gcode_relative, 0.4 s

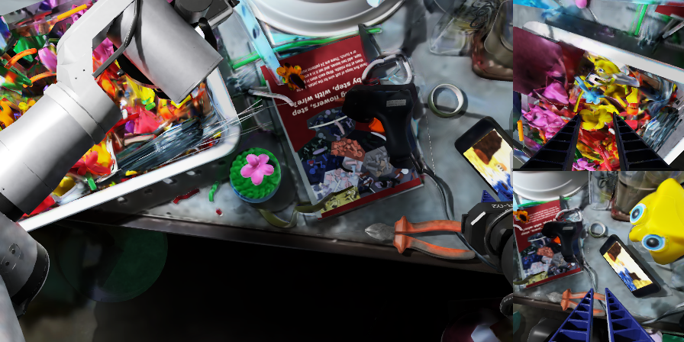R 346 -173 166, 56 12 -82, 20 -98 0, 17. L 467 282 116, 23 14 -96, -66 -70 -26, 43. Camera 178 100 1062, 17 3 -98, 15 -99 0

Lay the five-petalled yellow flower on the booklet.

T1 G91 G1 X0.0 Y0.0 Z0.0 A0.0 B0.0 C0.0 S18.0
T2 G91 G1 X-21.3 Y-75.2 Z26.2 A-7.9 B0.4 C-8.3 S40.5
